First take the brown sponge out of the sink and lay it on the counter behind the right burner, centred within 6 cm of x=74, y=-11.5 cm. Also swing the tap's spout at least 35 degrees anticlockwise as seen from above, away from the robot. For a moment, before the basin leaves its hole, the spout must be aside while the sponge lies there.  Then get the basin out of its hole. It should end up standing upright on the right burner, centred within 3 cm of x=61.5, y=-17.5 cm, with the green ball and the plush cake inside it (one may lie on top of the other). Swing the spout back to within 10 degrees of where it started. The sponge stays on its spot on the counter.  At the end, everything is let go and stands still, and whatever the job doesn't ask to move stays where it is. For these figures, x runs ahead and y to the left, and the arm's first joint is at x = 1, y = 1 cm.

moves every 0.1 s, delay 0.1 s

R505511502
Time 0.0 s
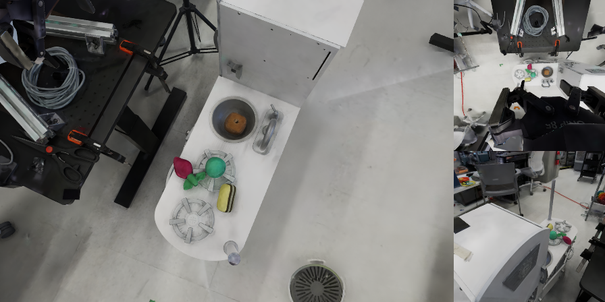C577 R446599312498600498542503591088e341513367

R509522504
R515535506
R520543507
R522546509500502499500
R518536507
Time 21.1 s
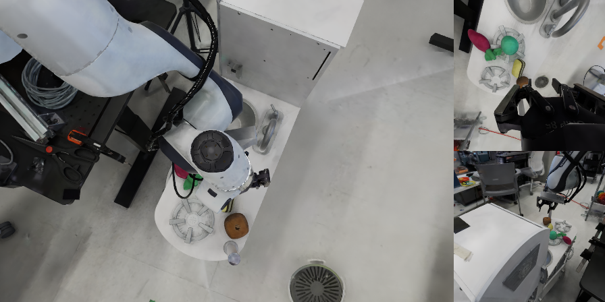C577 R512709275521598495597480511056e426569324

R509491542504509502500
R510493542504509502500
R504493530503507502500
R506495527503507502500
R509496527503508502500
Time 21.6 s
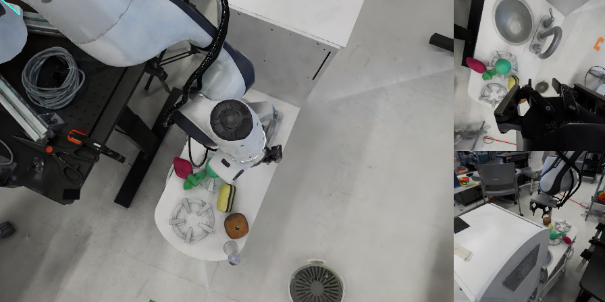C577 R518708290520598499598480503056e429569330

R513498531503508502500
R511498524502506501500
R514505524502506501500
R516512524502506501500
R513513516501506501500
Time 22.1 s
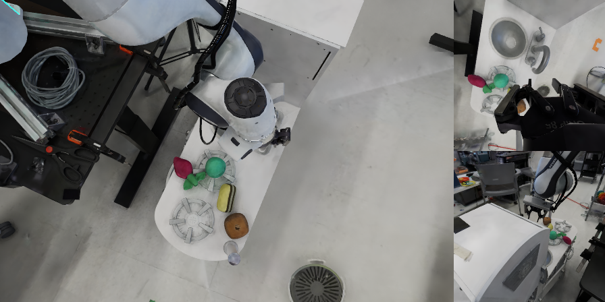C577 R524708303519598503598481496056e431570335

R511521509500505501500
R509528502499504501500
R509532496499503501500
R510534493
R512525491498498500500
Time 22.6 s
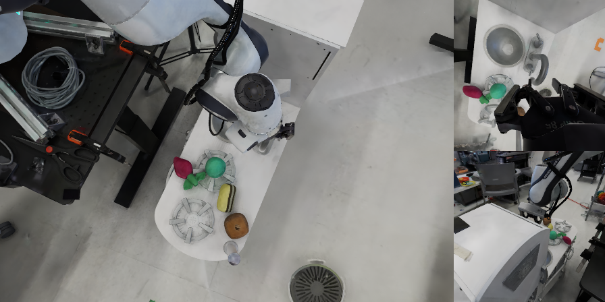C577 R527717307519598503598481493056e434578338

R514515491497493500500
R521506492496485500500
R526501492495479500500
R529499494494476500500
R531501496493474500500
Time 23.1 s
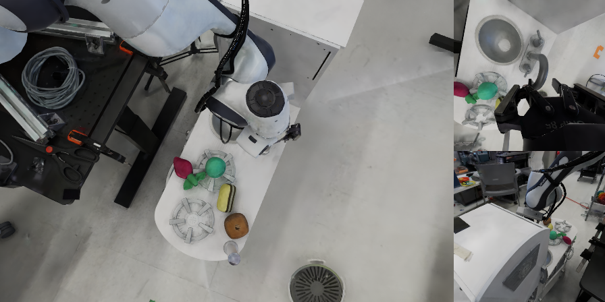C577 R534720307519598504598481510056e435587337

R530503500494475499500
R529504503494477499500
R524504504495484499500
R520504503496490499500
R509499498497495500500
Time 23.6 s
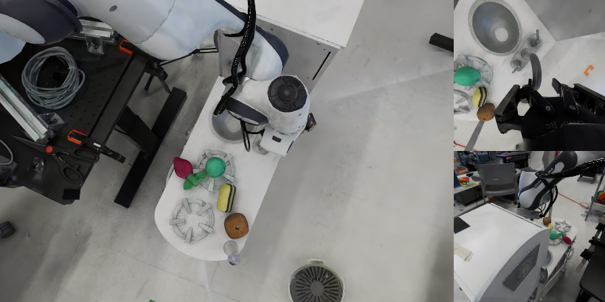C577 R542720309519598503593481532056e435594338

R500493493498497500500
R494481491498498500500
R490469490
R488463492
R485461494
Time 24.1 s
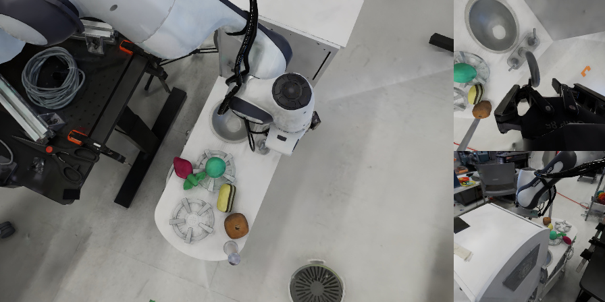C577 R545716309520598503592480534056e435593338

R485471496
R484482498499498502500
R484491498499498502500
R485496498
R487496498
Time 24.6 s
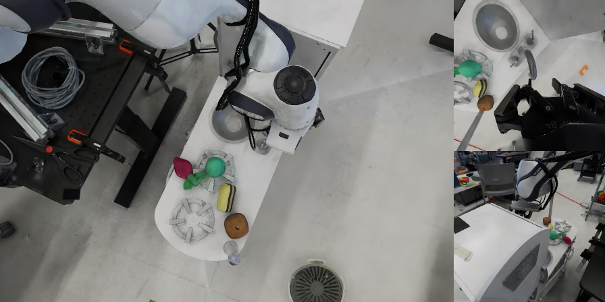C577 R544710308520598503592481535056e435586338

R489495497
R490495498
R491498500
R492503502
R494505502
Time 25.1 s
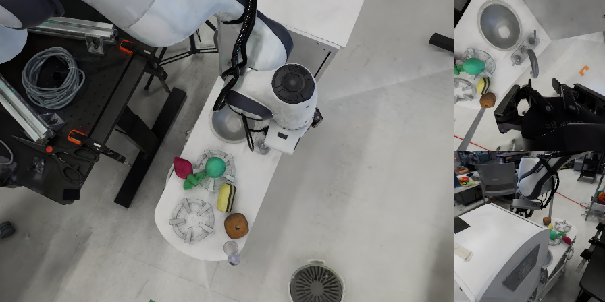C577 R542708307519598502591482536056e434583337

R497505501
R500504500
R502501499
R503500499
R503500499
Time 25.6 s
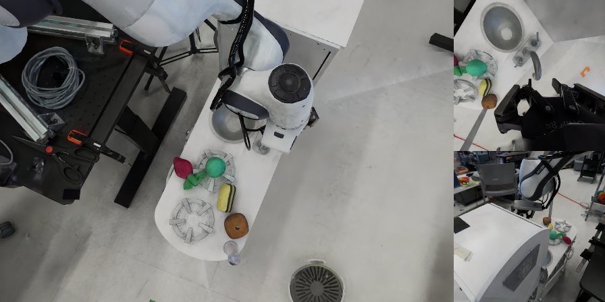C577 R540709308518598502591482536056e434582337

R503500499
R503500499
R502500499
R503500499
R502500499
R502501499
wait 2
R501502500
R501502500
R494505493500502501519
R487508487500503501519
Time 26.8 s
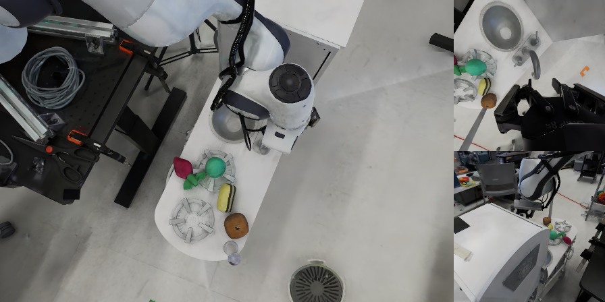C577 R541708308519598502591482536058e434582336

R477512478500506502516
R469514471500509503507
R466514471500510504500
R464514471500512504500
R464513472501513504500
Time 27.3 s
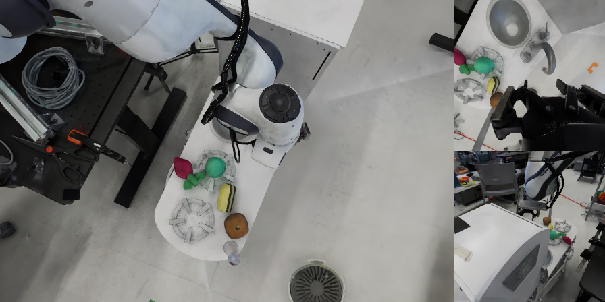C577 R532714297515599501595486529074e433583333

R464512473501514504500
R463512472501515504500
R462512471501516505500
R463512473501515505500
R462512473501515505500
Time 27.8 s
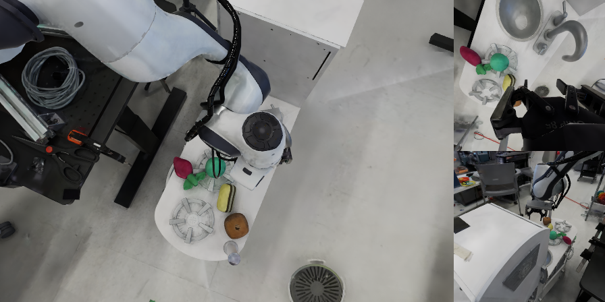C577 R520719285509600500599491514074e431583328

R462513473501515505500
R462512474501515506500
R464512475502514505500
R467510479502513505500
R471508482502511504500
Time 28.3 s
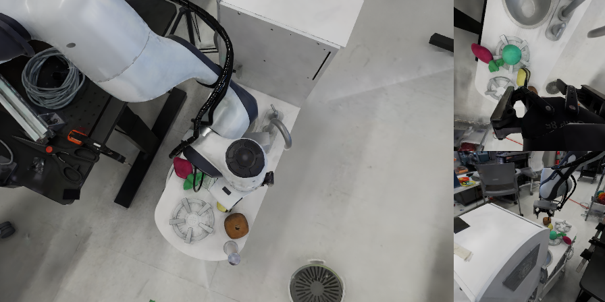C577 R509724275505600499600495501074e430585325

R476506486501509503500
R480504490501508503500
R486502496501506502500
R487501497501506502500
R488501497502505502500
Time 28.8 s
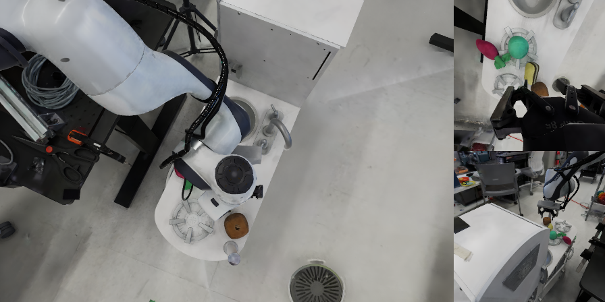C577 R503726269502600499600498494074e429586322

R487501496502505502500
R487501495501505502500
R487501495501505502500
R488502495501505502500
R489501498501504502500
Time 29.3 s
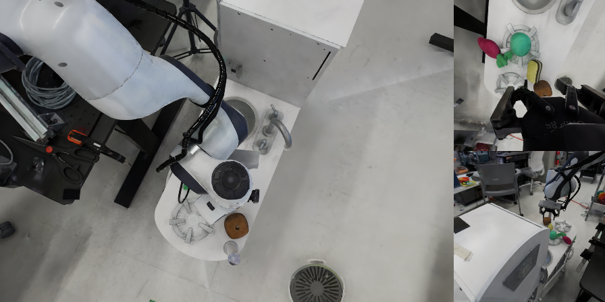C577 R500727266501600499600499491074e428586321

R492500499501504501500
R493499501501504501500
R494498501501503501500
R495498501501503501500
R495498501501503501500
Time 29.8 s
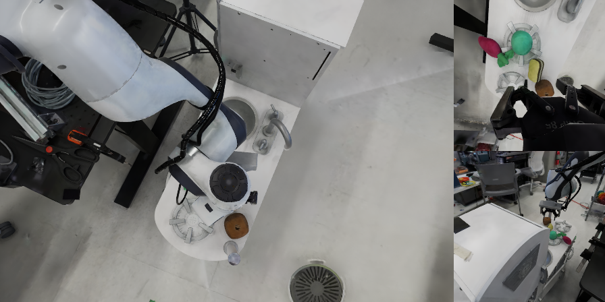C577 R499728266501600499600499490074e428587321

R495498502501503501500
R496498502
R497498502
R498498503
R499498502
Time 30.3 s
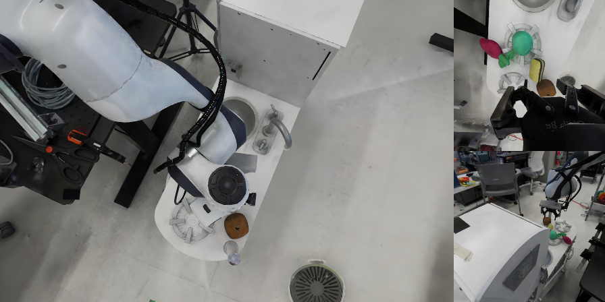C577 R498728266500600500599500488074e428587321

R499498502
R499497501
R499497500
R499498500
hold
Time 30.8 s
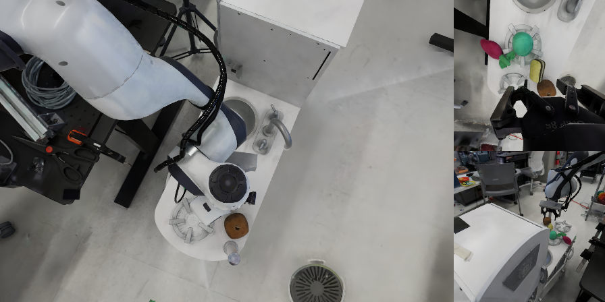C577 R498728266500600500599500487074e428586322

hold
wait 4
R500509499500501500500
R500518499500503500500
R499532499500506500500
R500546497500509500500
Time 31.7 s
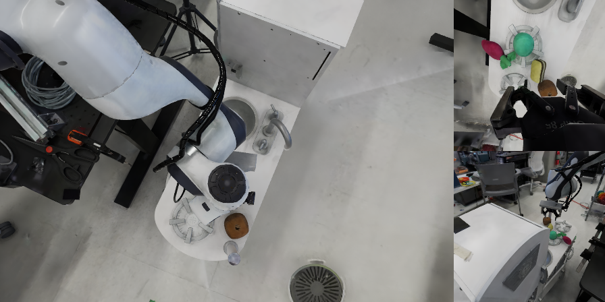C577 R497729267499600501599501486074e428587322

R503546495499508499500
R507549493499506498500
R510549491498503498500
R512544490498502497500
R512540490498501497500
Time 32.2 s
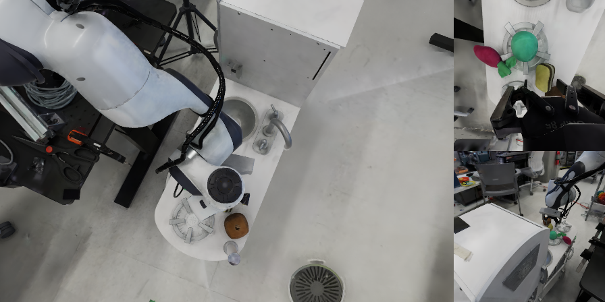C577 R495743268497600502598503478074e428598321

R511533490498501497500
R510527491
R510519492
R509513492
R508510493499500498460
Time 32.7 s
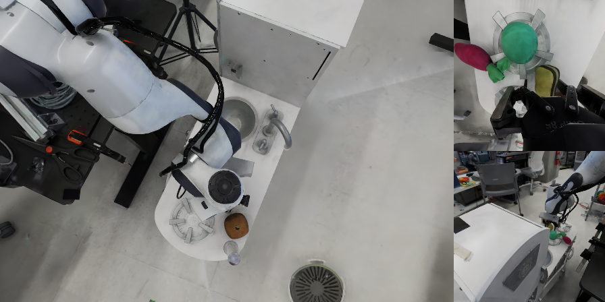C577 R496750267499600501598501478074e427607321

R507508494499500499460
R505508495500500499460
R506507494499500499460
R507504494499500499460
R507500495499500499460
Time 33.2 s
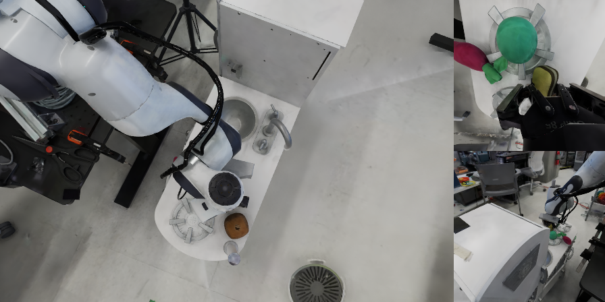C577 R496753267499600501597501477043e426610321

R506499497499500499460
R504499499499500499460
R501499500
hold
hold
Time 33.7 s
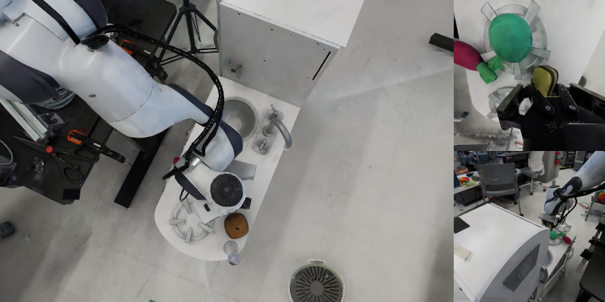C577 R498752266500600500597500477043e426611321

hold
R499494500
R499489500
R499481500
R499473501
R497461502
R495451504
R493448505
R491449507
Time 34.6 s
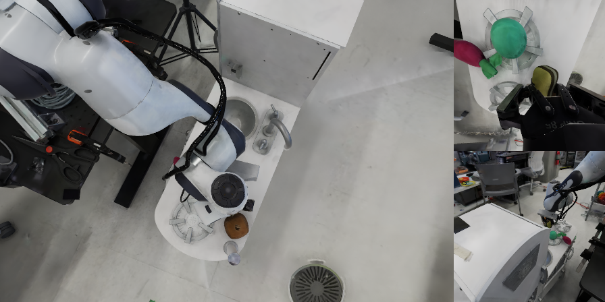C577 R500743264501600499597499476043e427605321

R489462508
R487475509501498502490
R487485509501498502490
R488491508501497502490
R490493507501497502490
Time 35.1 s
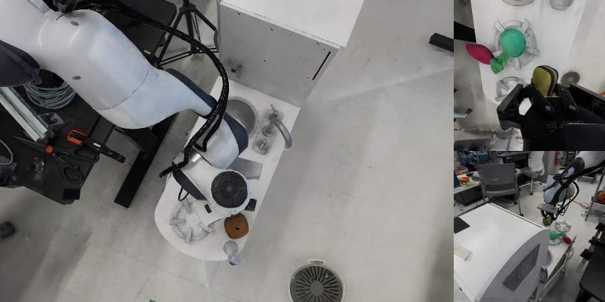C577 R500736264501600500597499475043e428595321

R491492506
R492492506
R491496505
R490500504
R492504503
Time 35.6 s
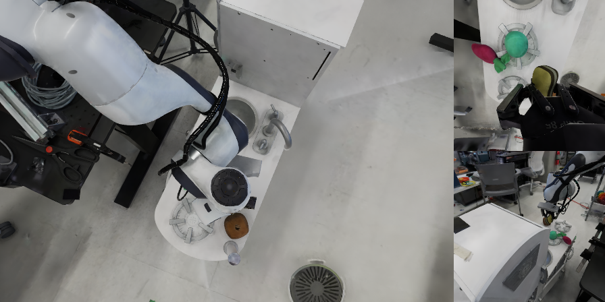C577 R499732265500600500598500478043e429592321

R495505501
R499504500
R502502499
R503501499
R503501499
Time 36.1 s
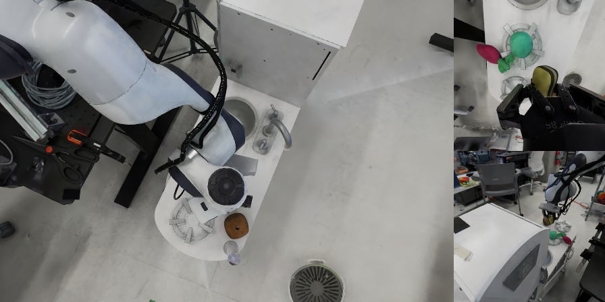C577 R497733266499600501598501478043e429591321

R503501499
R503501499
R502501499
R502501499
R502501499
R502501499
R502501499
R502501499
R501502499
R500502499
R500503500
R500502500
hold
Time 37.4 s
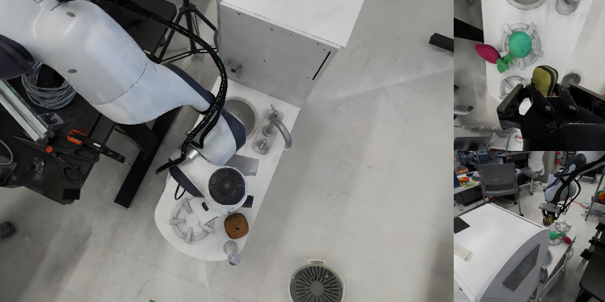C577 R497733266499600501598501478043e429591322

hold
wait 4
R500493508
R501487515501499499490
R503484530502498499490
R504482543502497498490
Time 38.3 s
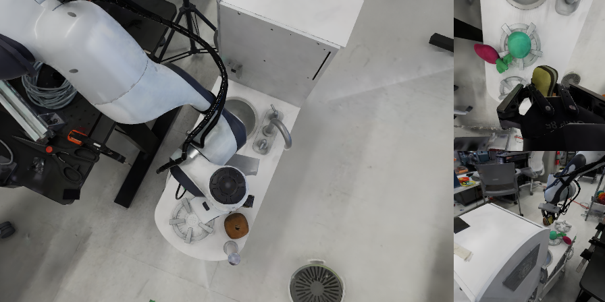C577 R499733267500600501598500479043e429590323

R503481552503497498490
R501483557503496498490
R499484558504496498490
R498486557504495498490
R495487544503496498490
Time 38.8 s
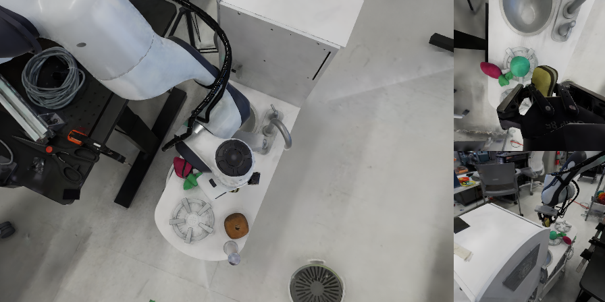C577 R503731285502600504599499484043e431585328

R495488543503496498490
R496489546503495497490
R497489551504494497490
R496489543503495497490
R497491544503494497490
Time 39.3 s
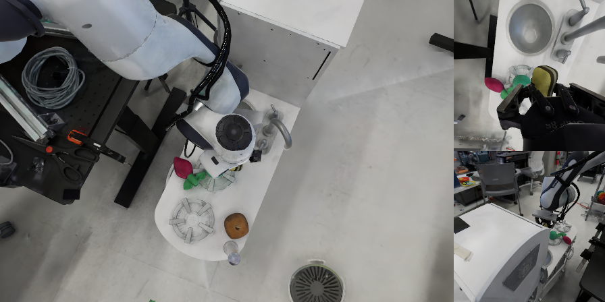C577 R505730300504600508599497488043e432581332

R497494545503494497490
R498496548503493497490
R498501550503493497490
R499506551503493497490
R499508546503493497490
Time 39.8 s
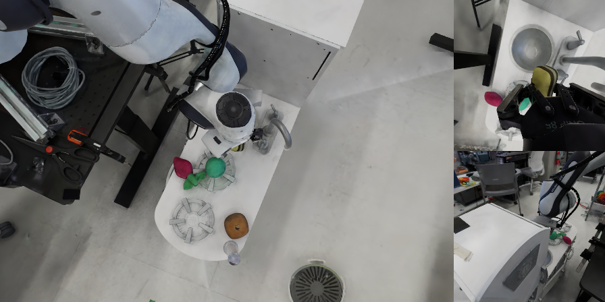C577 R506732315505599512600495494043e433581335

R499517541503493497490
R500525537503494496490
R500523527502495497490
R502530522502495496490
R505535519502495496490
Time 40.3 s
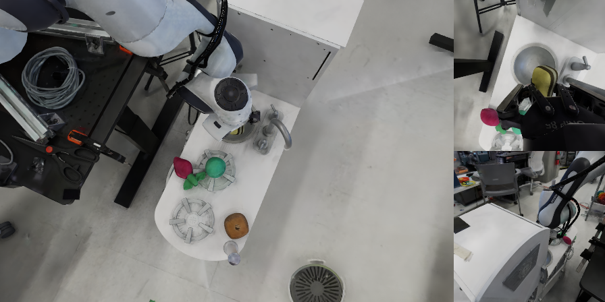C577 R505740327506599515600494499043e435586337

R507530515502495496490
R508533512502496496490
R508533508502496496490
R509531506502497496490
R509527505502497496490
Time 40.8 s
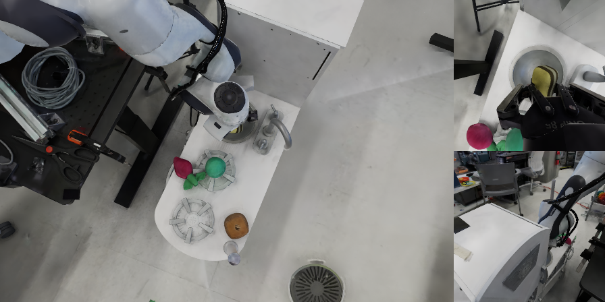C577 R505752331506598517600493503043e435596337

R509523504502497496490
R508519504501498496490
R508515504501498497490
R507512504501498497490
R507510504501498497490
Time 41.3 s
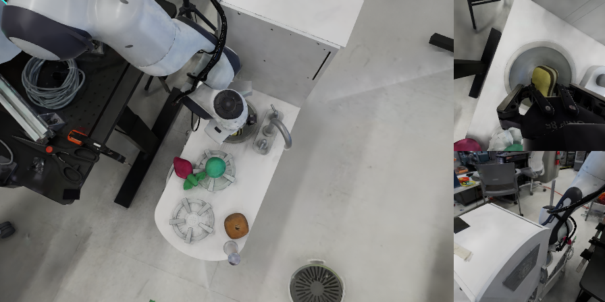C577 R505760331507598518600492503043e434605337

R506509504501498498490
R506509504501498498490
R505509505501498498490
R504506505501498498516
R504503505501498498516
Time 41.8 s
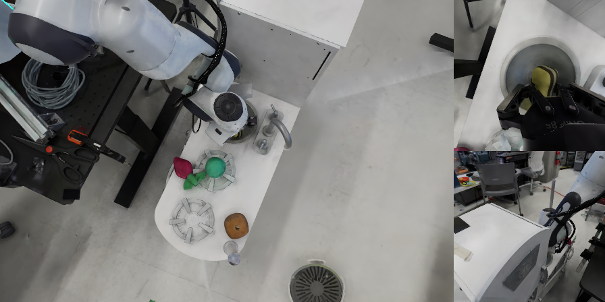C577 R506764331508598518600491503043e434608338

R504501505501498498516
R504499505501498499510
R503499505501498499500
R503499505501498499500
R502499505
